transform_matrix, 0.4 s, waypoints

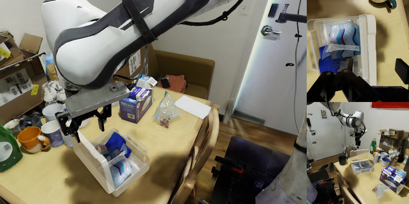R 556 173 272, 1 6 -100, 36 93 6, 70. Camera 214 420 673, 39 -70 -60, -88 -48 0
matrix: -0.933 0.359 0.010 0.556 0.359 0.931 0.062 0.173 0.013 0.061 -0.998 0.272; gripper: 0.070

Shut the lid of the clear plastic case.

matrix: -0.955 0.297 0.019 0.567 0.297 0.954 0.050 0.179 -0.003 0.053 -0.999 0.262
